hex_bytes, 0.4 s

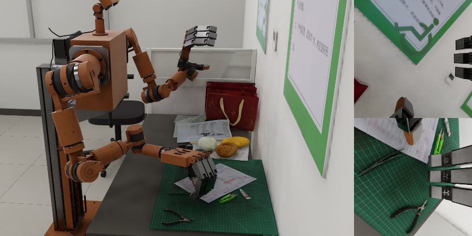R 84 822 1459, 2 100 0, -5 0 100, 48, tips -133 -51 133, -148 -106 131, -126 -135 129, -102 -160 116. L 168 457 2171, 92 38 -8, 37 -92 -6, 121, tips -131 38 143, -217 178 106, -191 209 105, -162 233 93. Camera 866, 0 34 94, 100 0 0

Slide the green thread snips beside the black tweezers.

6D67C67F580980B6E897780080080080B809800817813800816813800800800800800800800000800800800800800800800800800800800800
